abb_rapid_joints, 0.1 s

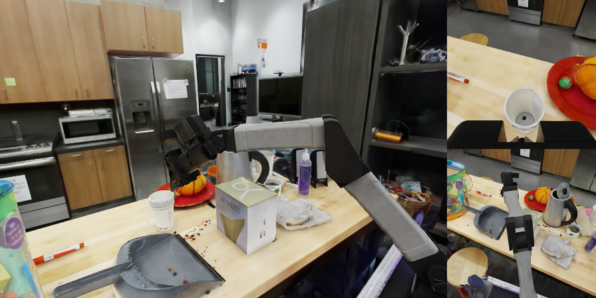R joints 29 132 126 -27 11 10, 560 282 161, 81 23 -54, 24 -97 -4, 6. Camera 5 548 449, 74 -62 -27, -65 -76 -4
MoveAbsJ [29.0,131.7,126.0,-27.3,11.2,10.2], vmax, fine, tool0;
g_MoveTo 6.3;

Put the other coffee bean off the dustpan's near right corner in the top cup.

MoveAbsJ [27.5,135.1,130.8,-23.8,6.0,5.3], vmax, fine, tool0;
g_MoveTo 0.0;
